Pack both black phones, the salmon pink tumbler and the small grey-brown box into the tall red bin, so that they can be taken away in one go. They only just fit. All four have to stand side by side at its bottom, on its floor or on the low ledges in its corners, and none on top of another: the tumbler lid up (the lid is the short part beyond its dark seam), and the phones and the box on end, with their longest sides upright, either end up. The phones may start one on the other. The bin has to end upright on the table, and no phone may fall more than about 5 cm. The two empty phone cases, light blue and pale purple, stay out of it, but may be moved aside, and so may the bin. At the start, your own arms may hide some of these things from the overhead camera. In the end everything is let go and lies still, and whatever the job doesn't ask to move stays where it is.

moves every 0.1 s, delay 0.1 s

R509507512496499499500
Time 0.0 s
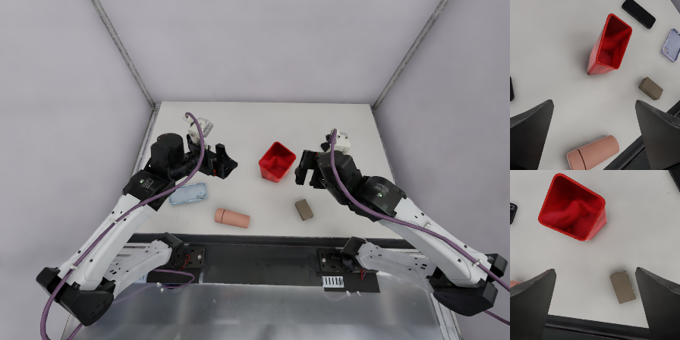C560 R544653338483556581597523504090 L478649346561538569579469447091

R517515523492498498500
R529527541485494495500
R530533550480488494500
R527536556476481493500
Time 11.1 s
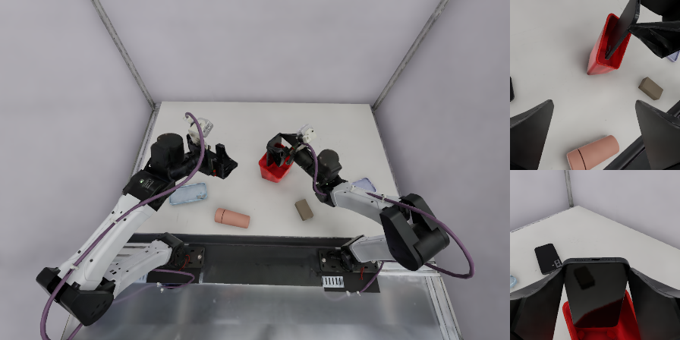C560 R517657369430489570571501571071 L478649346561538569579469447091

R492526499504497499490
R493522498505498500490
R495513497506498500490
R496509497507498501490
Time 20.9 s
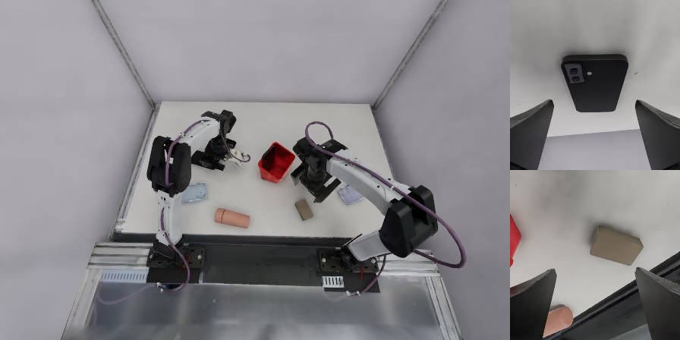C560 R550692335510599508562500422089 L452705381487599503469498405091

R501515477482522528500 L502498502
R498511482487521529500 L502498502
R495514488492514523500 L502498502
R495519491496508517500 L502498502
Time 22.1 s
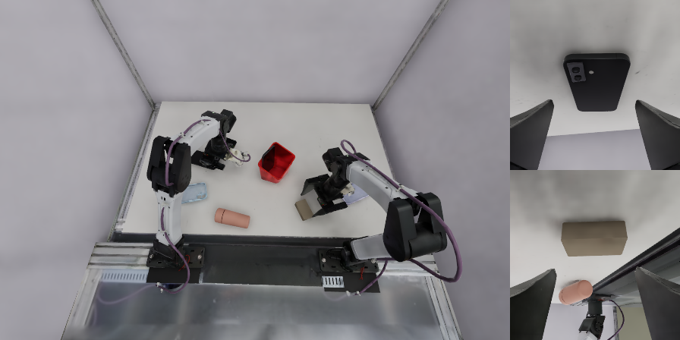C560 R552700327478597490537499407089 L452705381487599503469499405091

hold
hold
hold
hold
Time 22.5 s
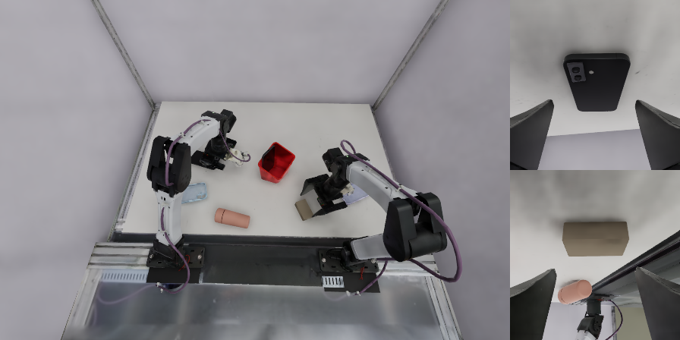C560 R552700327477597490538500408089 L452705381487599503469499405091

R500509499 L499508499
R500517499 L499514499
R500521500 L498519497
R499517502 L498518496
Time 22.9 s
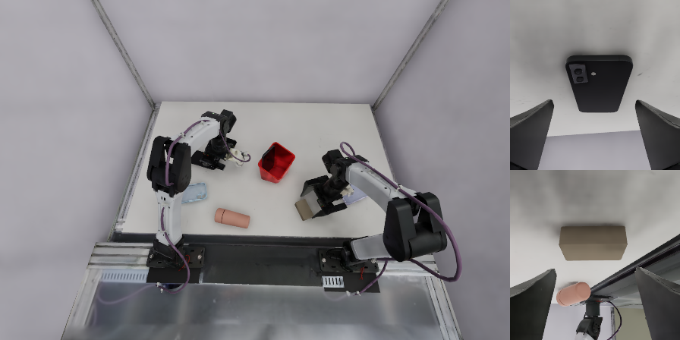C560 R552704325478597490539499408089 L452706381487599505469501405091

R499514504 L498517496
R499512504 L499516497
R499513503 L499517497
R499513502 L498518495
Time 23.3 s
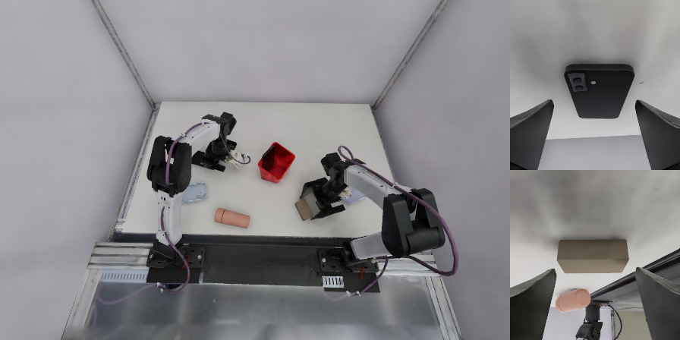C560 R552707326477597490539500408089 L452709381488599506469501405091

R499513502 L498518495
R499512502 L498520494
R499511502 L498519494
R499508502 L498517494
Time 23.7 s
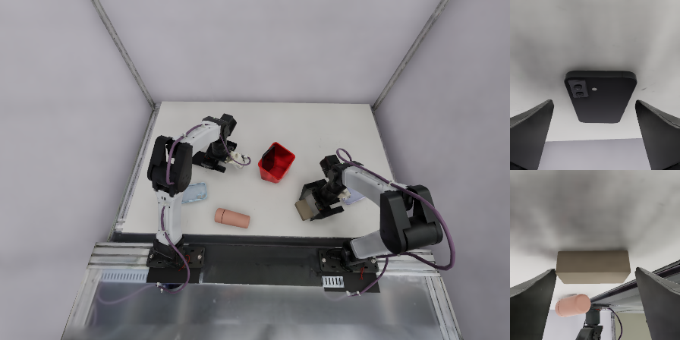C560 R552710326478597490539500408089 L452711382488599506469502405091

R499505502 L497514494
R499503501 L497512494
R499503500 L497512494
R500502499 L497512493497500501500
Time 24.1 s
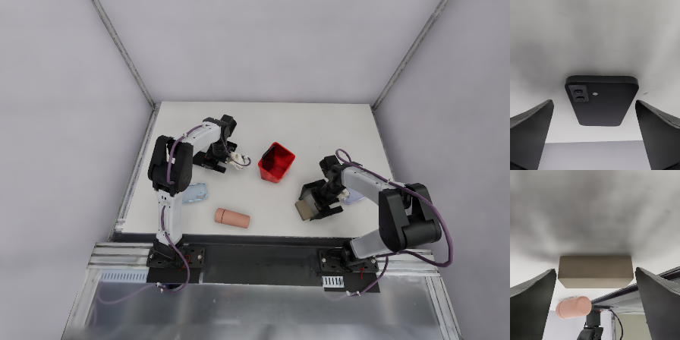C560 R552711327477597491539500408089 L453712382488599506469502405091

L497511493497500501500
L497510494497500501500
L499506497
L500502499
